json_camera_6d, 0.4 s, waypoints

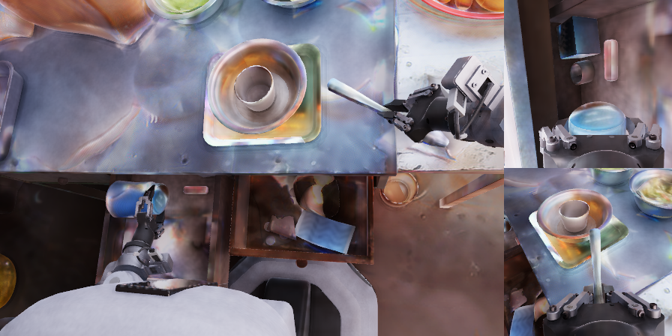R 236 -102 700, -33 -17 93, 57 -82 5, 13. L -252 80 1053, 7 -64 76, 17 76 62, 80. Camera 1059, -25 -22 -94
{"right": {"position": [0.236, -0.102, 0.700], "rotation": [-0.754, -0.541, -0.374, 0.565, -0.823, 0.051], "gripper": 0.013}, "left": {"position": [-0.252, 0.080, 1.053], "rotation": [0.983, -0.081, -0.164, 0.167, 0.763, 0.624], "gripper": 0.080}}

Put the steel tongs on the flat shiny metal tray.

{"right": {"position": [0.234, -0.105, 0.698], "rotation": [-0.755, -0.535, -0.378, 0.562, -0.826, 0.046], "gripper": 0.000}, "left": {"position": [-0.251, 0.068, 1.067], "rotation": [0.984, -0.084, -0.159, 0.166, 0.769, 0.618], "gripper": 0.039}}
